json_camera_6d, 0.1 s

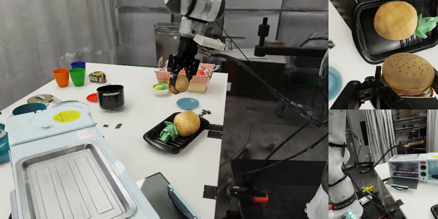R 55 -89 977, -21 95 22, -68 2 -73, 70. Camera 520, 0 -89 -45
{"arm": {"position": [0.055, -0.089, 0.977], "rotation": [0.704, 0.302, -0.643, -0.679, 0.021, -0.734], "gripper": 0.070}}

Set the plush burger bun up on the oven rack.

{"arm": {"position": [0.054, -0.084, 0.941], "rotation": [0.632, 0.244, -0.736, -0.753, -0.031, -0.657], "gripper": 0.031}}
